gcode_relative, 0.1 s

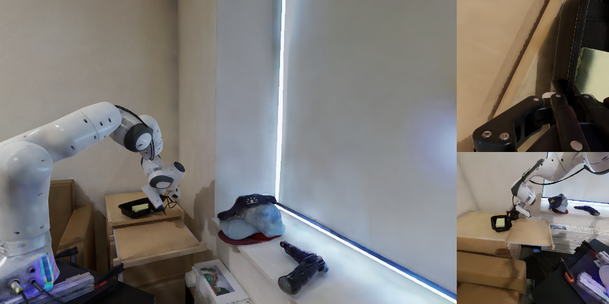R 701 226 15, 5 63 -77, 6 77 63, 12. Camera -373 -812 524, 88 46 -13, 47 -88 2

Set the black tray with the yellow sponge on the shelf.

G91 G1 X-0.2 Y-0.2 Z2.6 A0.0 B0.0 C0.0 S12.1
